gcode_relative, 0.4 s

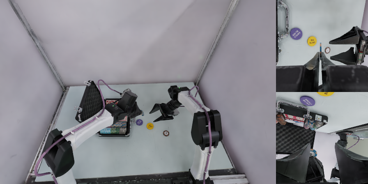R 354 -136 139, -8 59 -80, -94 -30 -13, 55. L 362 -50 185, 60 -41 -68, 8 -82 57, 3. Camera -79 -14 869, 66 -3 -75, -5 -100 0

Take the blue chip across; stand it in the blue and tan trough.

T1 G91 G1 X-25.2 Y-50.0 Z-42.3 A-21.2 B-1.9 C-4.2 S54.1
T2 G91 G1 X16.1 Y41.8 Z-37.3 A20.1 B9.5 C-6.7 S0.0
